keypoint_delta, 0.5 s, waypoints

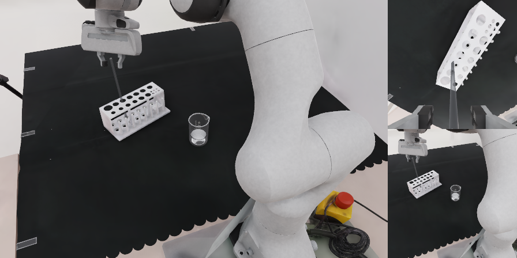R -257 515 810, -5 91 -42, 94 -9 -32, 40. Camera 742, 1 71 71, 100 -2 0

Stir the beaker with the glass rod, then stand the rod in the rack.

R502499499504501500495502503
